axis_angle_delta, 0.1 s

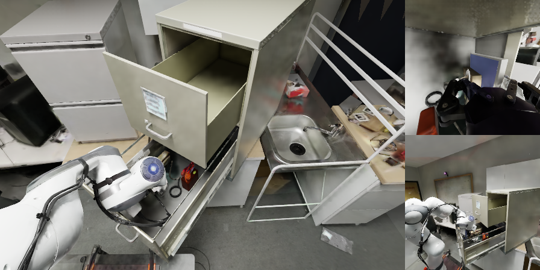R 398 -41 262, 31 47 -83, 45 69 56, 86. Camera 8 -340 1006, 66 1 -75, 0 -100 0

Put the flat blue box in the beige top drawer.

position: 0.0 0.1 0.1; rotation: -0.86 0.51 0.01 3.3; gripper: 8.1
